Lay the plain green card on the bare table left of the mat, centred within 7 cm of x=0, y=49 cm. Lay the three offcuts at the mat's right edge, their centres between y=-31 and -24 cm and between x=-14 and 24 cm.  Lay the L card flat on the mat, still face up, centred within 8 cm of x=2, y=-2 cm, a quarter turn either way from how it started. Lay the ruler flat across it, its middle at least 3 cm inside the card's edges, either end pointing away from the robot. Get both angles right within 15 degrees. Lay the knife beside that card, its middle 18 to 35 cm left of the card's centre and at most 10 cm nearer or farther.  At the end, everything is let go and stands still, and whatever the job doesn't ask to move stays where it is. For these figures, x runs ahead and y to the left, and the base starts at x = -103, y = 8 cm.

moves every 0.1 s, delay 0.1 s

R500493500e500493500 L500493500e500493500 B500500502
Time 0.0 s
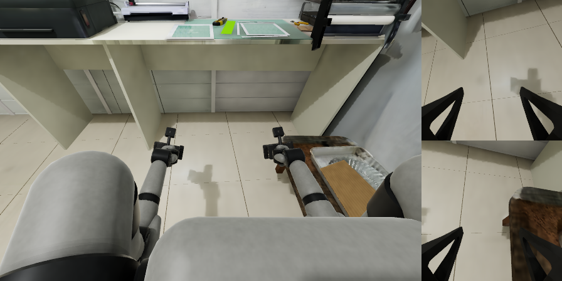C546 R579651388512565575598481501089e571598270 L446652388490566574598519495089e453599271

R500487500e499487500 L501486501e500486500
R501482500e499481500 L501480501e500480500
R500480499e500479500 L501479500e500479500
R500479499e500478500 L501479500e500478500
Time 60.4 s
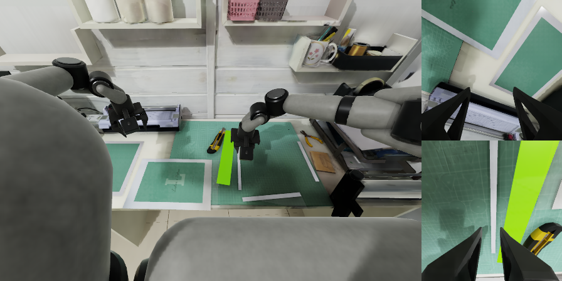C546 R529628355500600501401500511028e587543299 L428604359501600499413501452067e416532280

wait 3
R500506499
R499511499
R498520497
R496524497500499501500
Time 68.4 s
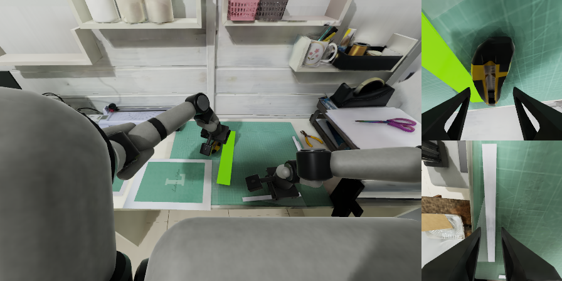C546 R552638312501600499493501600032e609538275 L506635379516593534409500541067e447566302

R499503504501499500469 L502503501501500500460
R501502503501499500469 L502501500500500500460
R501501503501499500483 L501500500500500500460
R501500503501499500488 L500500501500500500461
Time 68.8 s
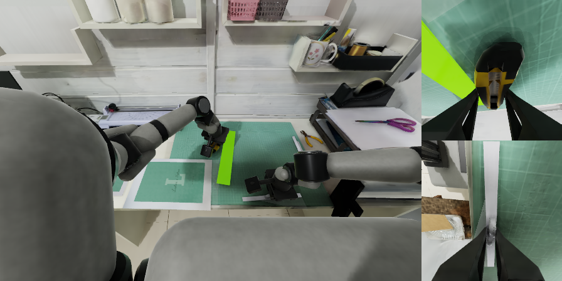C546 R551638312501600500492500600013e608539276 L506636379516593534409501541040e448567302

R502500503501500500488 L500500501500500500461
R502501502501500500488 L500500501500500500461
R502501502
R502500502
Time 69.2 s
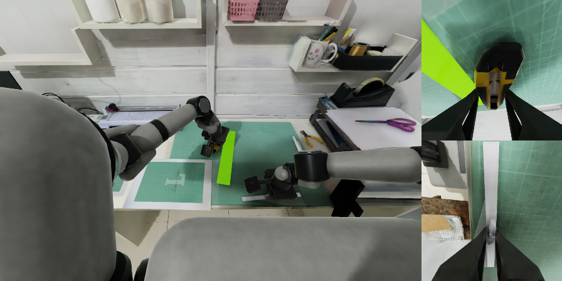C546 R551638313500600501492499600013e608538276 L506636379516593534409501541040e448567302

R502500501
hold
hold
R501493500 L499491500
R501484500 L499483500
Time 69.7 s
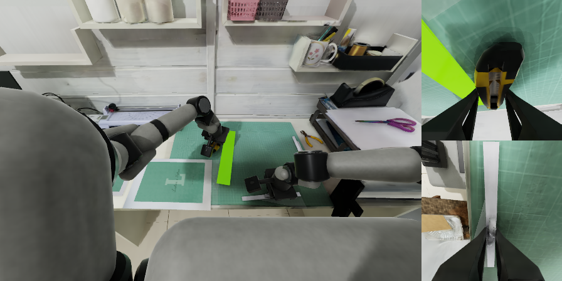C546 R551638313500600501492499600013e608537275 L506636379516593534409501540040e447566302

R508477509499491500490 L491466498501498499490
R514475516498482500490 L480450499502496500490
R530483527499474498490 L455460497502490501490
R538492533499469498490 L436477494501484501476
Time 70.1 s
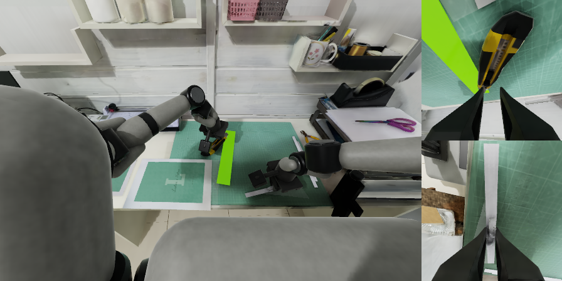C546 R556631321498600503468497595013e609529273 L500622376515592535407502536005e438561298

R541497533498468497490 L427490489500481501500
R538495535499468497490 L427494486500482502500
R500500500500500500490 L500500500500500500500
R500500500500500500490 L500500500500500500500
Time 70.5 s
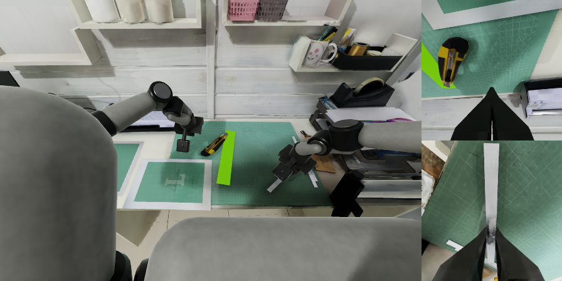C546 R571630334503600505444497583013e609526271 L475621374504593537401498516000e425555291

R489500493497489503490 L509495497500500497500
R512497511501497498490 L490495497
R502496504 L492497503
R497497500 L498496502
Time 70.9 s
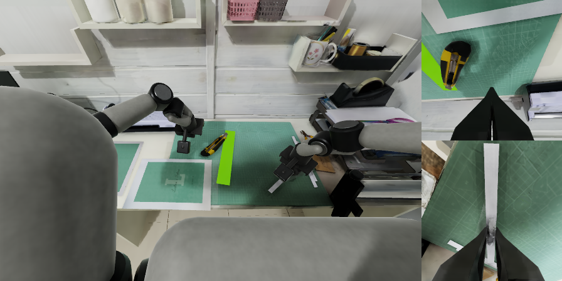C546 R569632331499600501438498578013e609526271 L480621372508593535402502518000e425556291

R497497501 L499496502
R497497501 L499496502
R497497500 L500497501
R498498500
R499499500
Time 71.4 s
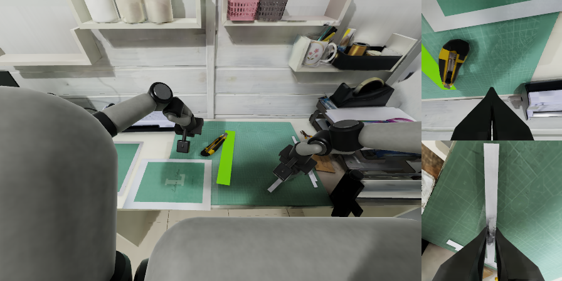C546 R568631332499600502437497578013e609526271 L479621373508593536402501517000e425555291

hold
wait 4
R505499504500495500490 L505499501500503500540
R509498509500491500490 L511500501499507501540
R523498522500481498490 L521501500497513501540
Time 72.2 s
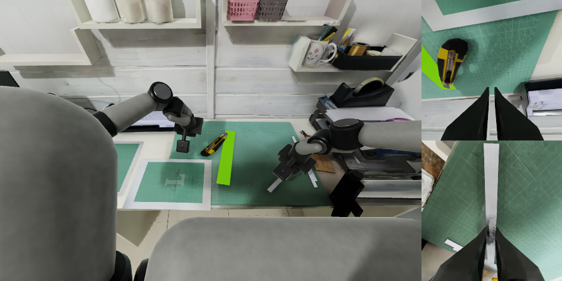C546 R569630333498600502432497574013e609526273 L480621373507593536402500520029e427556292

R531498530500473498490 L529501500496517501539
R536498536500469498490 L532500501496518501526
R533501534499468500490 L532500500496518501512
R527503533499467501490 L532501499496518501500
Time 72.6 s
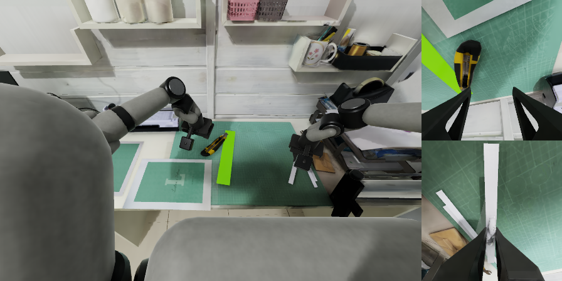C546 R584628348503600502408502538013e605530280 L490621373513595529410499543067e435557298

R524503531498467501490 L532501499496518501500
R512516519497479503490 L527500499497514501500e523487514
R502527507497491504490 L521501498497510501500e518482511
R496529494496496503490 L510498501499505500500
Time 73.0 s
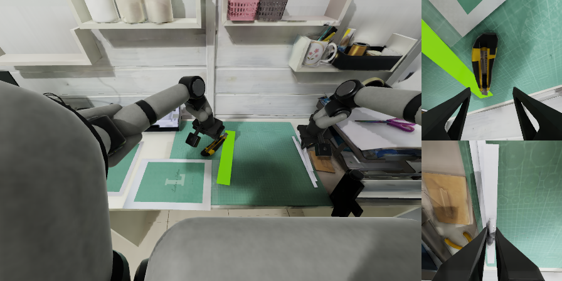C546 R593630360504600504400503507013e600538290 L500623371515597521421500561067e443555303

R496522493497499503490 L503497503
R497509497499500503514
R497503498500500503510 Le501494501
R497502497499500503508 Le501494501
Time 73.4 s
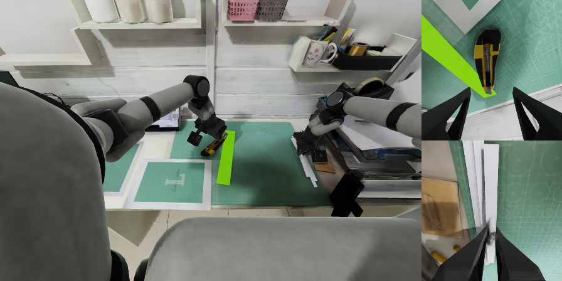C546 R593635359503600502400503506022e598543292 L500622373516596522421498562067e445553304

R498502497 L501500498
R498502497
R498502496
R499491496
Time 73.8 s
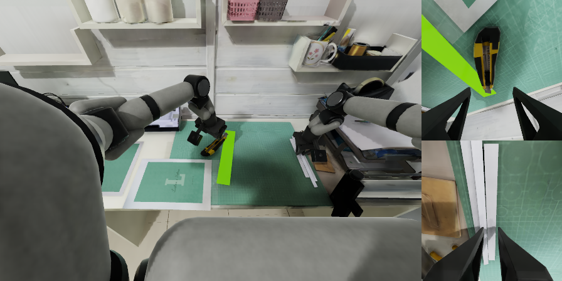C546 R592636359502600502400502506022e598542291 L500622373516596522421499562067e445552304

R499480497
R502472500
R506469502
R506482500500500497500 Le501492501
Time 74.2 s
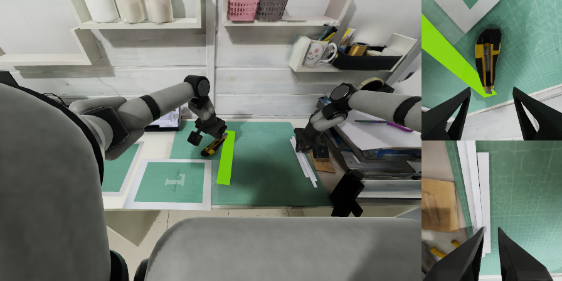C546 R590627358498600501400498506022e599539291 L501622373516596521422499562067e445552305

R506493499500500497500 Le501492501
R505499498 L499498501
R505500498
R505500498
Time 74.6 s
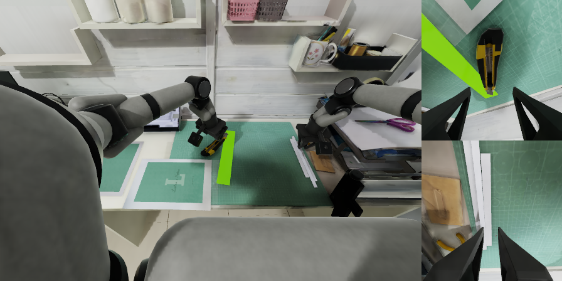C546 R591625359498600502400498506022e599537290 L501622372516596521422499562067e445551305

R504500498
R503500498
R501499500
R501499500
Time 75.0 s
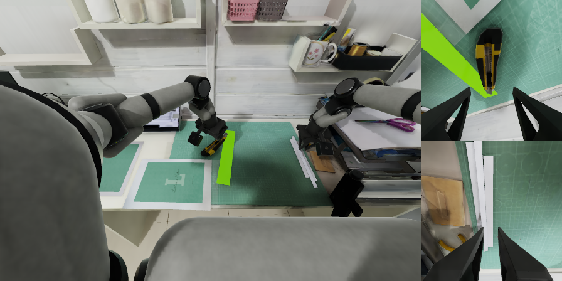C546 R592626358500600501400500506022e599537290 L501622373516596521422499562067e445550305

hold
hold
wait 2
L501507500
L503514501
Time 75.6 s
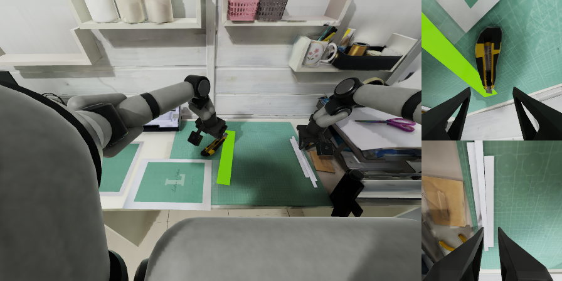C546 R592626358500600501400500506022e599537290 L501622373517596521421500562067e446551305

L504524500
L508532498
L506531497e512507503
L504526497e511502503
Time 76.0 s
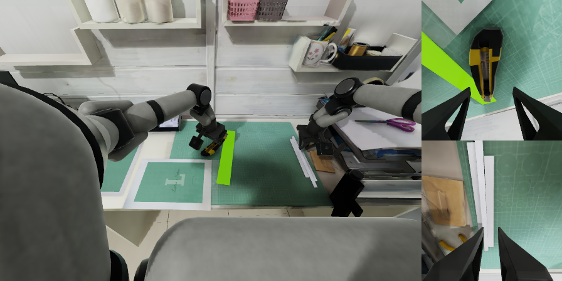C546 R592626358500600501400500506022e599537290 L501633373516596521421500561067e448553305

L502515499
L504504503
L503501502500501500460
L502500501500501500460
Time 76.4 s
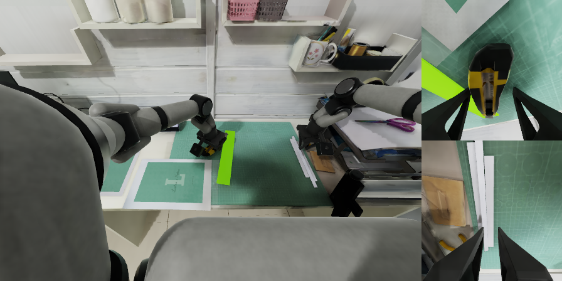C546 R592626358500600501400500506022e599537290 L501638373516597520421500562054e450554306

L502499500500501500460
L502499501501501501460
L502499501501501501460
L502499501501501500460
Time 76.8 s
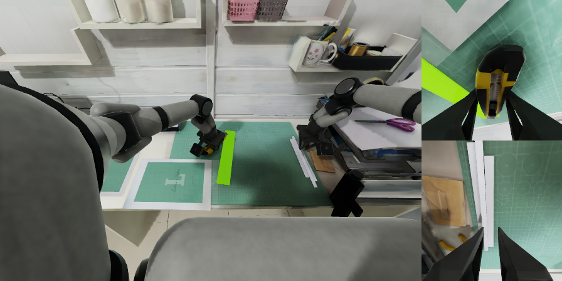C546 R592626358500600501400500506022e599537290 L502638373516597520422500562041e451554306

L502499501
hold
hold
hold
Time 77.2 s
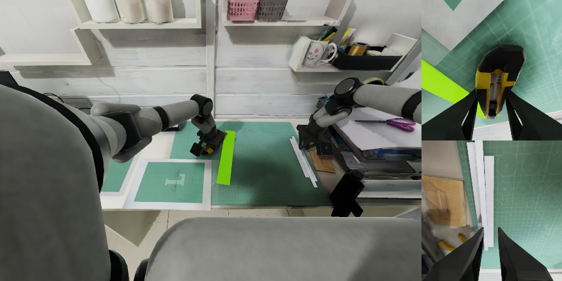C546 R592626358500600501400500506022e599537290 L502637373516597520422500562041e450554306

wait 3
L500491499
L500482499
R492500501500500500540 L498470500
R484500501500501500540 L491463502
R465501504501501500533 L474467501501491502490
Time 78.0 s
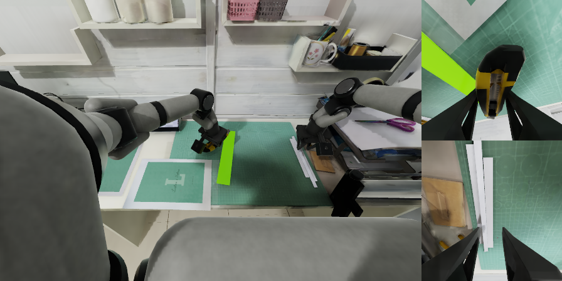C546 R590626357501600500400501507055e599536290 L503628372518596520423501563041e447550305

R450501506501501500514 L461474499501484501490
R438500507501501501505 L444486495500480502490e463481481
R437500508 L436491494500479502490e462479477
R439500507500502500500 L435490495501479502490
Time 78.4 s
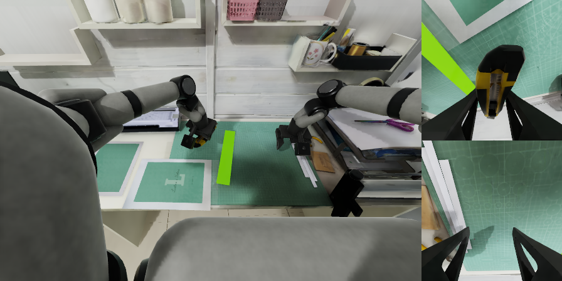C546 R569627359501600501401501511068e595536293 L486621371512596524409501542041e435544299

R438501506 L437492493500479501490
R436501506500501501500 L437493492500478501490
R436501506501501501500 L438492491500478502490
R437502504501502501500 L438491491500479502490
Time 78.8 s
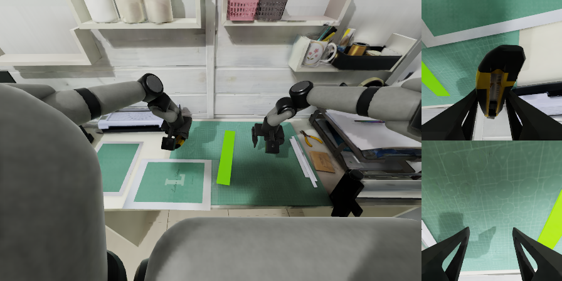C546 R546627362501600501401501515068e587537299 L462618368505596526401501514041e424537289

R436502503 L439490492500479501490
R438502503500501501500 L440491491500479501490
R440502503499502501500 L441492491500479501490
R458504502e478516510 L453494492500484501490
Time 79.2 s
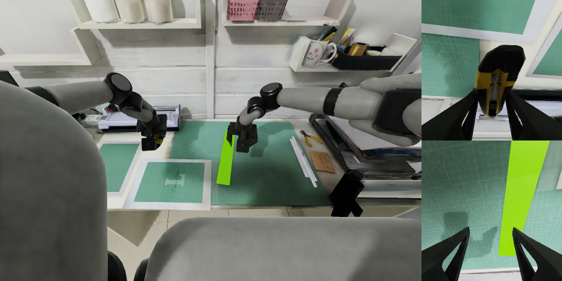C546 R523628363501600501401501517068e578541304 L441615366498596527401502486041e418532281

R470502503e485513506 L466495494500489501490
R486503501 L482497496499494501490
R497503501 L492499498499497501490
R500502502 L497499499
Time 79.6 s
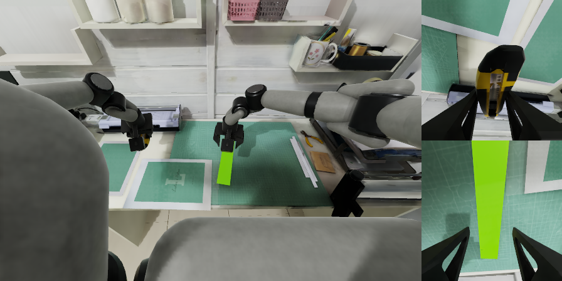C546 R515628363500600500401500517068e573544306 L432614364494596526403501476041e416530278

R500501502 L497499499
R500501502 L497499499
L497499499
L498499499
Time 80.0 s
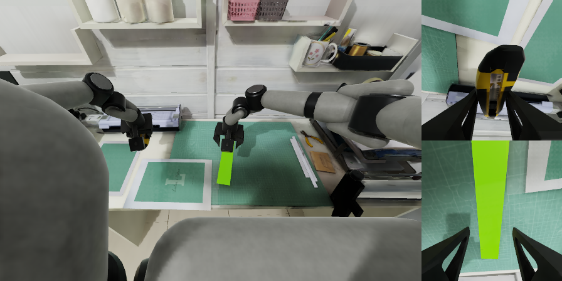C546 R515628364500600501402500517068e573544306 L432614364494596526403501476041e416530278

L498499499
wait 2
R501507500500501500500
R502514500
R501521499
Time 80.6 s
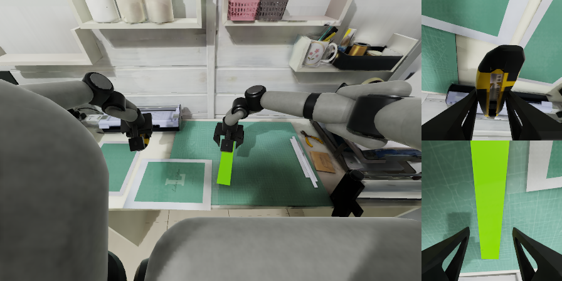C546 R517631364502600501402502518068e572546306 L432614364494596526403501476041e416529278

R499524499
R495517499
R493509498500500503500
R492504499501500503500
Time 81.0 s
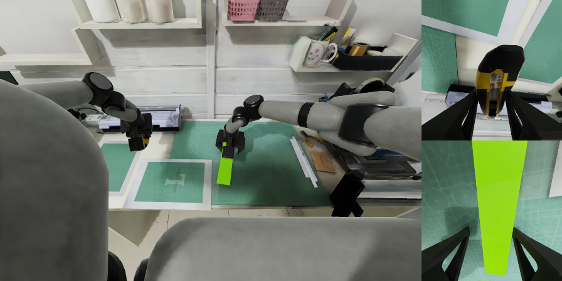C546 R518638364504600500402504519068e571550306 L432614364494596526403501476041e416529278

R493505500501499503500
R493504500501499504460
R494505499500500504460
R498503499500501502460
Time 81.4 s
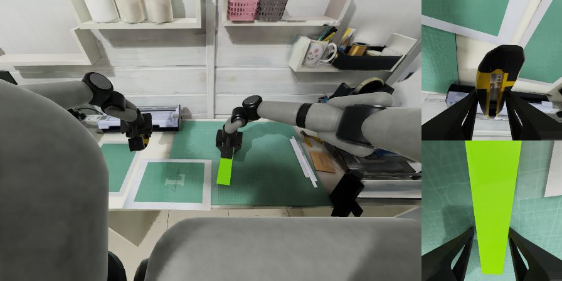C546 R516638364502600501402502519049e570550307 L432614364494596526403500476041e416529278

R499503499500500502460
R499503499499500502460
R499503498499500501460
R499503498
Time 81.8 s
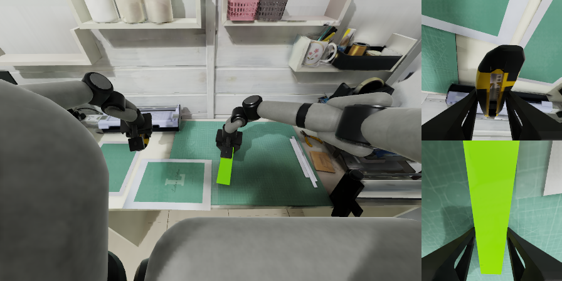C546 R517638365502600501402501519049e570550307 L432614364494596526403500476041e416529278

R499503497
R499503497
R499503497
R499503497
R499503497
R499503497
R499503497
R499503497
R499503497
R499503497
R499503497
R499503497
R499495497
R499486497
R487481491500498501490
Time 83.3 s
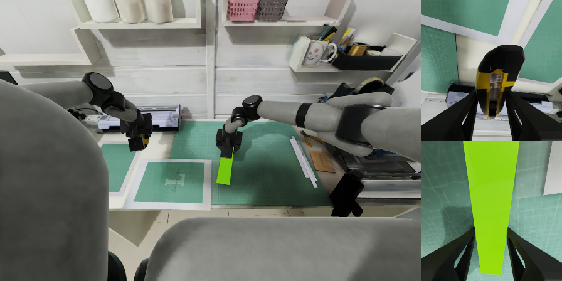C546 R516638363500600500402500519049e570550307 L432614364494596526403500476041e416529278

R476478488
R478480490501498499490
R477487488501497498490
R475492487501497498490
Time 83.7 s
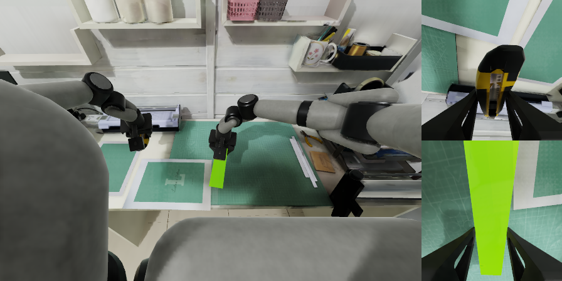C546 R508634359499600500402499518049e570548306 L432614364494596526403500476041e416529278

R468493482501495499490
R465492482501496500490
R467493481500496499490
R469494481500496498490
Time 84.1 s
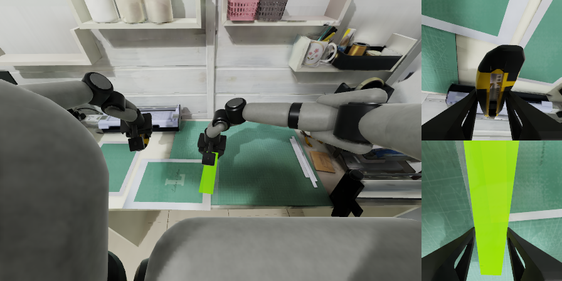C546 R496633352499600501401499513049e567549307 L432614364494596526403500476041e416529278

R468494480500496499490
R467494479500496499490
R469494481500496499490
R468494481501496499490
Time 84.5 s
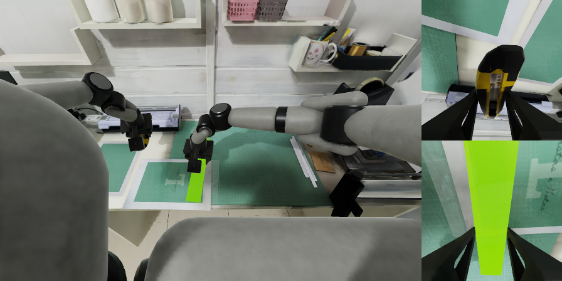C546 R484633344499600500400499509049e561551308 L432614364494596526403500476041e416529278

R467494480501496499490
R468494480501496499490
R468497481500496499490
R470501482500496498490
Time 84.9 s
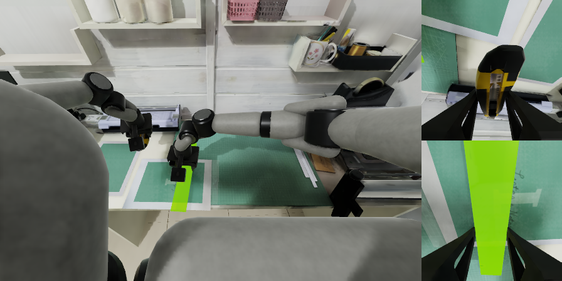C546 R470633336498600500400498504049e554553308 L432614364494596526403500476041e416529278

R481501488501498498490
R493505495
R500510501
R502512502
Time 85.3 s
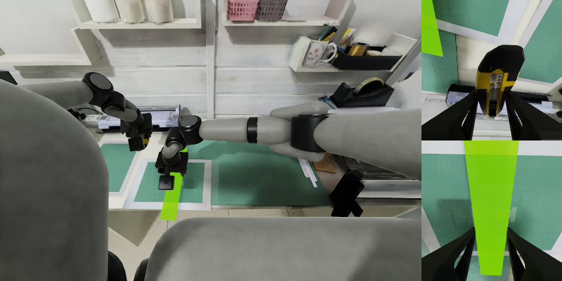C546 R466637333500600501400500503049e548556308 L432614364494596526403500476041e416529278

R499506501
R499502501500499500514
R501501500500500500509
R501501500500500500508
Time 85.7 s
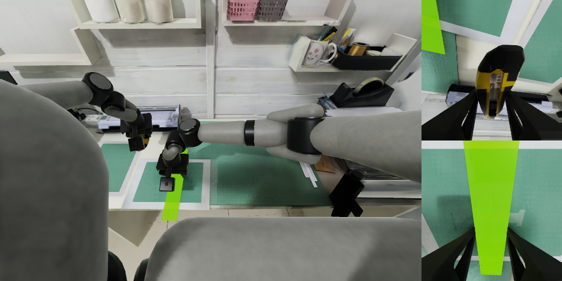C546 R465638333501600501400501502056e547557308 L432614364494596526403500476041e416529278

hold
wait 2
R501503500
R500505500
R503504501
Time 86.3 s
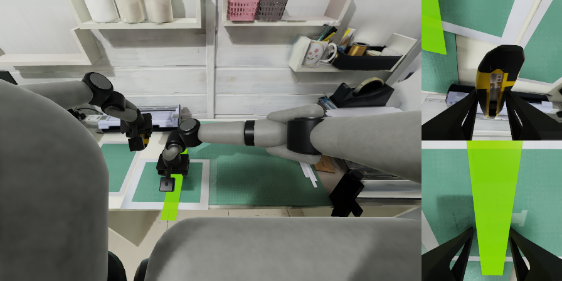C546 R465638333500600501400500502056e547557308 L432614364494596526403500476041e416529278

R506504501
R513504503
R519504504
R530504507
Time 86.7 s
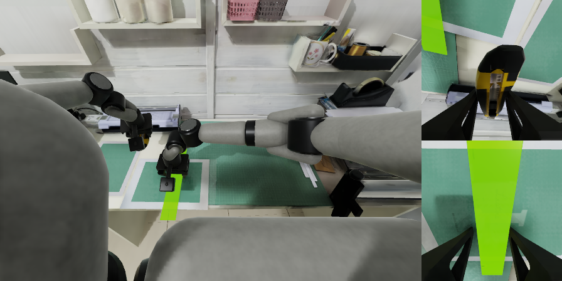C546 R466638333498600501400498502056e549557308 L432614364494596526403500475041e416529278

R537504511
R542504514500501497500
R544504514500501497500
R545504514
